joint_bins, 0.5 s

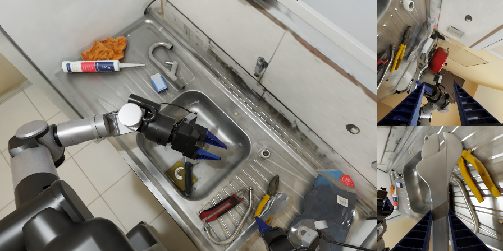R joints -22 -59 13 -124 -84 64 -31, 352 -104 129, 31 65 -69, -18 -67 -72, 28. L joints -6 57 -11 -112 131 35 52, 400 114 192, 51 -85 -15, 46 12 88, 53. Camera 197 30 925, 24 27 -93, 75 -67 0

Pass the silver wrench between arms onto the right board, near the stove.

117 101 140 84 176 171 202 0 130 162 123 108 134 106 62 133
